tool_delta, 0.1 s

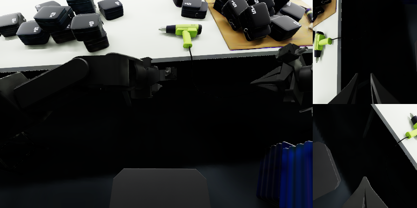R 280 310 241, -52 74 43, 42 -21 88, 0. L 8 344 274, 55 72 43, 2 50 -86, 20. Base. Camera 546, 0 87 50, 100 0 0

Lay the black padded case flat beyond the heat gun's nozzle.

R500500500 L500500500500500500499 B510498501
